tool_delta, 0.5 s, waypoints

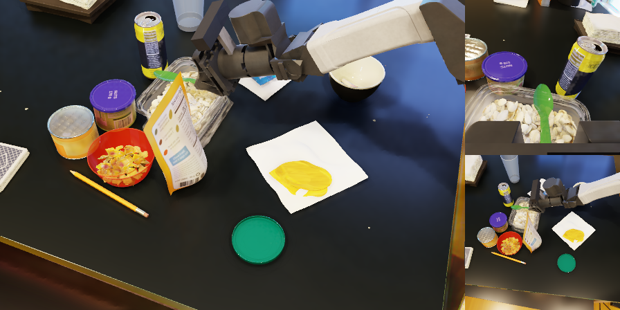R -59 632 717, -80 44 40, 36 -18 91, 14. Camera 712, 0 76 65, 100 0 0

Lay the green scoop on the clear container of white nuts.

R504501501500502501486
